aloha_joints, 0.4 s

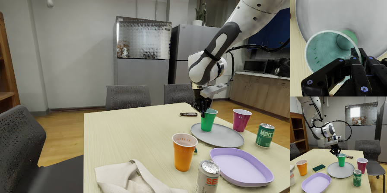R joints -6 40 -4 -100 -20 138 5, 642 -157 105, -4 -26 -97, 0 97 -26, 8. Camera 94 444 403, 88 -39 -26, -40 -92 3
[-0.110, 0.697, -0.072, -1.751, -0.357, 2.417, 0.083, 0.09]

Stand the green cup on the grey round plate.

[-0.115, 0.697, -0.071, -1.753, -0.356, 2.423, 0.067, 0.09]
